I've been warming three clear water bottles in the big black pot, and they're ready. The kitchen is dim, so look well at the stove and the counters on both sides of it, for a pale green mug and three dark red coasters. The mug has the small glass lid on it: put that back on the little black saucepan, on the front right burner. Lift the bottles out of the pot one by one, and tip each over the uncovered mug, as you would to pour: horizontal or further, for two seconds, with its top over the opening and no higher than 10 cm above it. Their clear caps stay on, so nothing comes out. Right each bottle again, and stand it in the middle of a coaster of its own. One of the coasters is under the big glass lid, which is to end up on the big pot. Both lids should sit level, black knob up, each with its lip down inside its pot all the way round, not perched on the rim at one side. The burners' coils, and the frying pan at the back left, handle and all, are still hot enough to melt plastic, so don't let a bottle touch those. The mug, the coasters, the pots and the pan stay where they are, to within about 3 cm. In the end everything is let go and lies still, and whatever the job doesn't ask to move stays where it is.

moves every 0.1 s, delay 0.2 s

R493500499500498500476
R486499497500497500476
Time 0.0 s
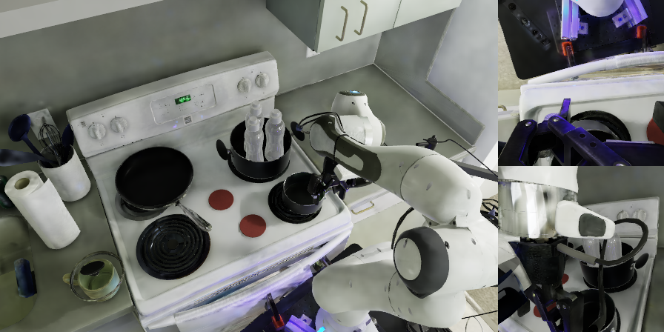C550 R563751424493595468408482465088e592658332

R476499495501494500479
R467498493501493500489
R460498491501492500500
R456497490502491500500
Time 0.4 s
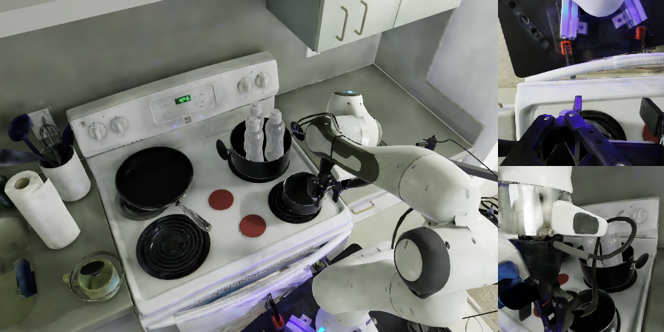C550 R559751423495595468409482462065e592657333

R453497490502491500500
R451498490502490500500
R450498490502490501500
R450498491502490501500
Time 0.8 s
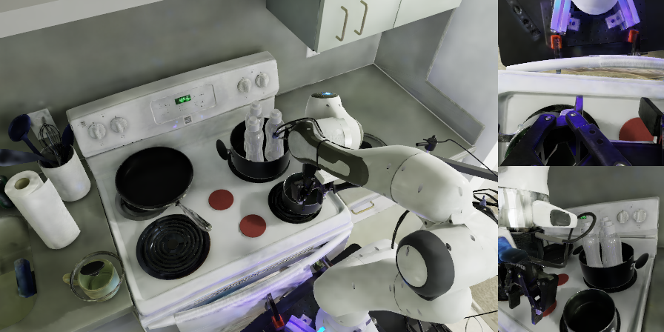C550 R547750420499595469414483451064e592657334

R450497491502489501500
R450496492502489501500
R449494492502489502500
R448494493502489502500
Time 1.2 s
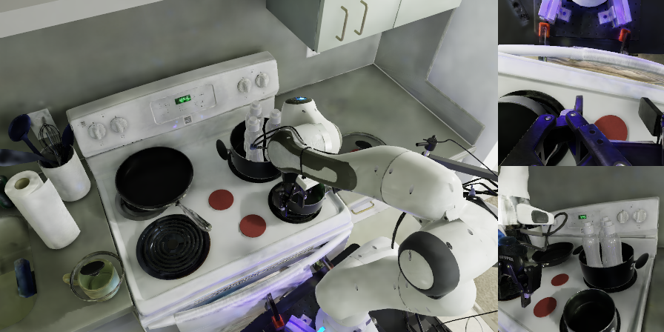C550 R534750416502596471422483440064e592656337

R448493493502488502500
R448494492501488502500
R448494492501487502500
R448494492501487502500
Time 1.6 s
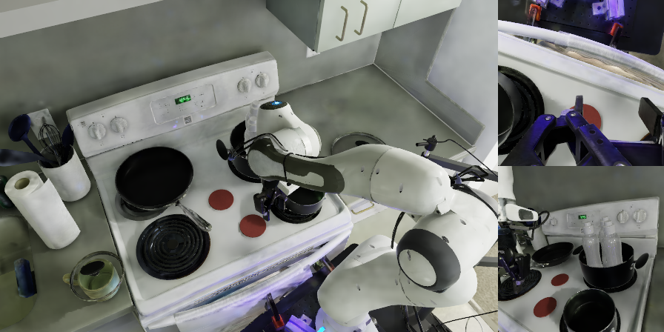C550 R518749413505596474431484429064e590655341

R447494492501486503500
R447494492501486503500
R447494491501486503500
R447495491501486503500
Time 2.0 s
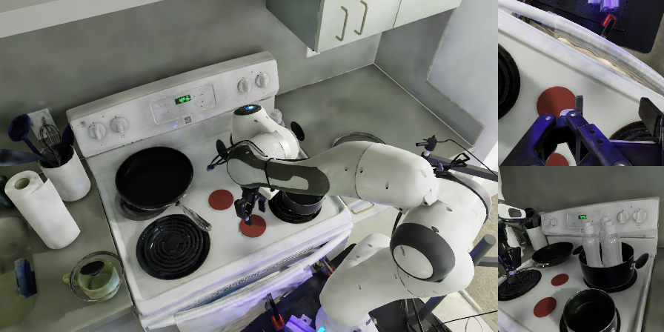C550 R506748409507597476440485421064e586653346

R446495491501485503500
R446495491501485503500
R446495490501485503500
R445495490500486503500
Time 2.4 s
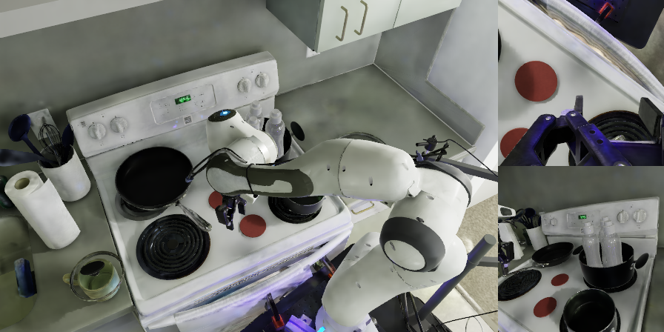C550 R493747406508598480452486413064e581652350

R445494489500486503500
R445494489500486503500
R445494489501485504500
R445495489501485504500
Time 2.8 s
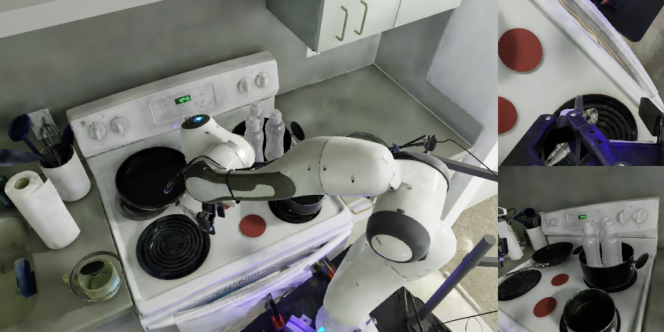C550 R479746402509598483465487407064e574651355

R445495490501485503500
R446495490501485503500
R446495491502485502500
R446495493503485502500
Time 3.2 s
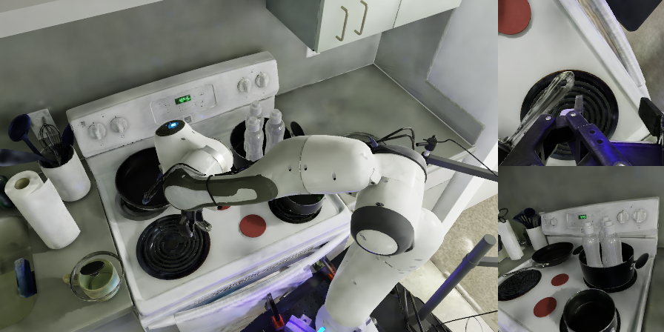C550 R465745397508599485479487403064e566651359

R446495493503485502500
R446495493503485502500
R446495494503485502500
R446495494504485502500
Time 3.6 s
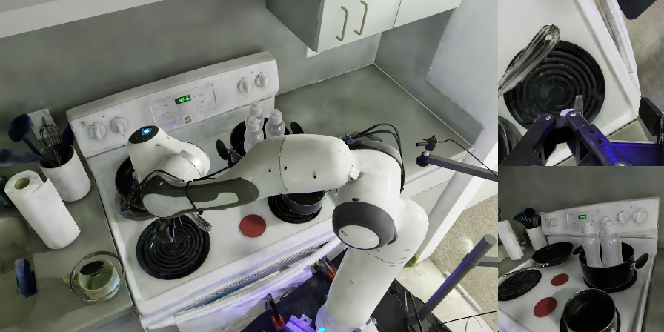C550 R451744393508599488492488401064e557652362

R446495493504485502500
R446495492504485502500
R446495491503486502500
R446495491503486502500
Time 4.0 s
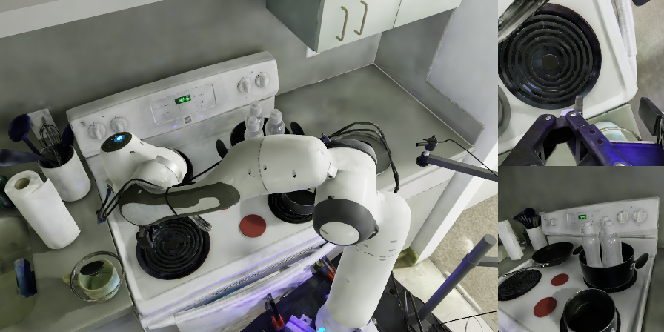C550 R437743389506599492506491401064e547655366

R447495492503486502500
R448494492503486502500
R449494491503487501500
R452494491503488501500
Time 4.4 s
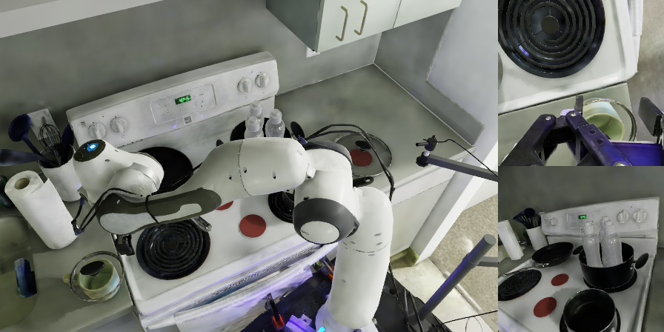C550 R423742385503600495519494402064e538659368

R463495494503491500500
R468496496502493500500
R473495498502494499500
R475495498502494499500
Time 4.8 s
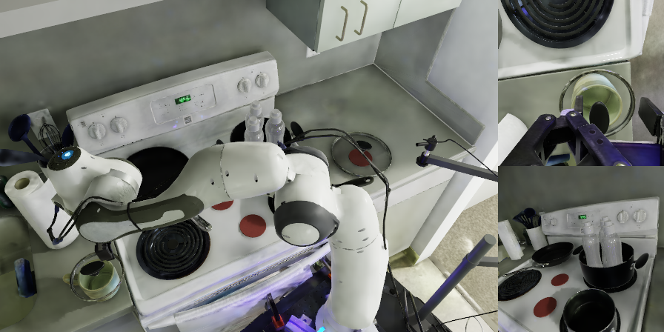C550 R410741382501600497528497404064e529663370

R478495498502494499500
R482496499502495500500
R485496500501496499500
R487496501501496499500
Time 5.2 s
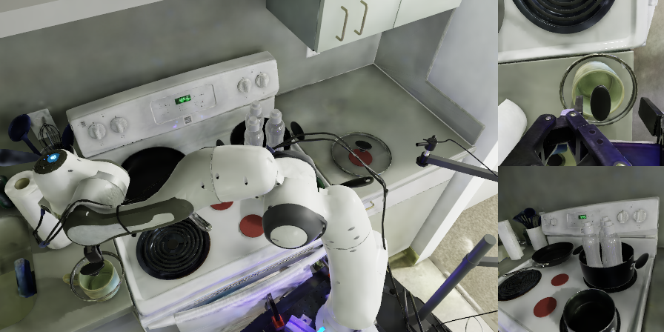C550 R404741380500600498533498405064e524667370

R488496501502496499500
R488497500502496499500
R488497499502496499500
R491497500502497499500
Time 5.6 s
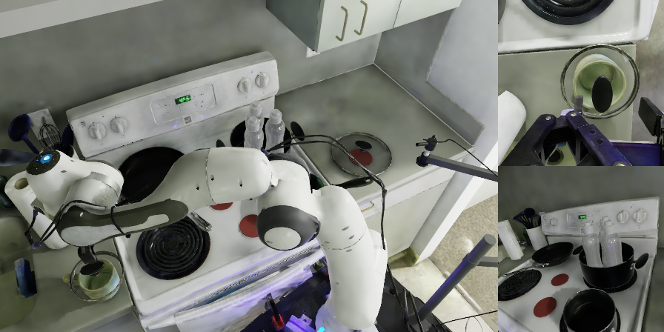C550 R400740379499600498535499406064e521669371

R494497502502498499500
R497497503
R498497503
R499497503
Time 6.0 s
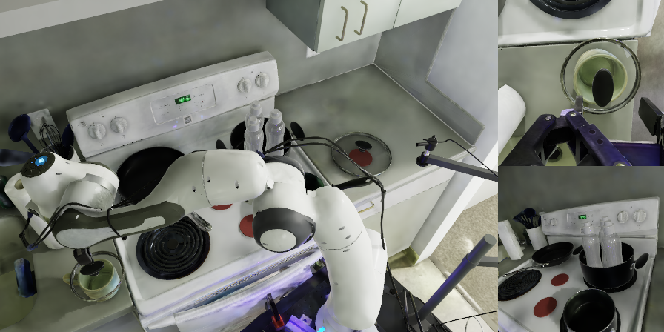C550 R398740379499600499536499407064e519671371

R499497503
R499498502
hold
hold
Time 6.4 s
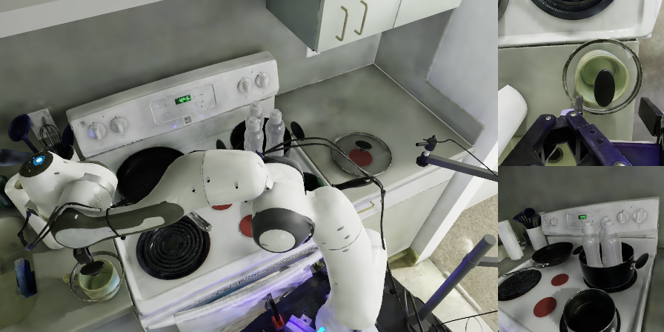C550 R398740379500600500536500407064e518672371

hold
hold
hold
hold
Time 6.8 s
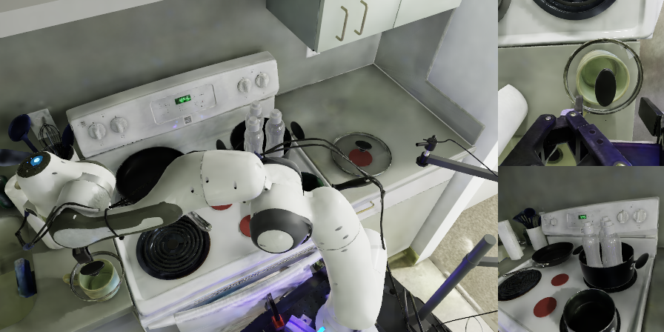C550 R398740379500600500537500407064e517672371

R499507497500499500500
R496514494
R495526492500498500500
R493536492500497500500
R493540494
R494539496
